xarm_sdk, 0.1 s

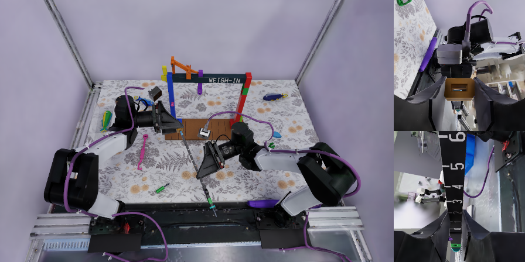R 110 8 200, -38 92 -6, 29 6 -95, 16. L 268 72 257, 11 -99 -3, -30 -6 95, 34. Camera -199 42 899, 57 -4 -82, -3 -100 2
right.set_servo_cartesian([110.1, 7.7, 199.7, -93.5, -17.1, 23.2])
right.set_gripper_position(155)
left.set_servo_cartesian([268.1, 71.6, 257.4, 91.5, -17.6, 5.9])
left.set_gripper_position(328)

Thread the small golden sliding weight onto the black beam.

right.set_gripper_position(0)
left.set_servo_cartesian([269.3, 71.7, 254.6, 91.6, -16.8, 5.7])
left.set_gripper_position(0)
